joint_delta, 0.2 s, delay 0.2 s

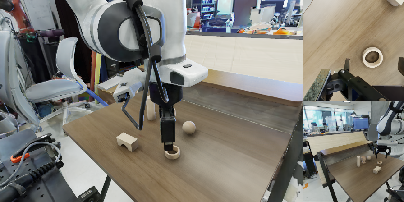R joints -8 35 -2 -118 2 153 31, 574 -108 62, 0 0 -100, 69 72 0, 78. Camera 309 -370 355, 58 69 -44, 74 -67 -7

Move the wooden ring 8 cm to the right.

R500518497512501510505499
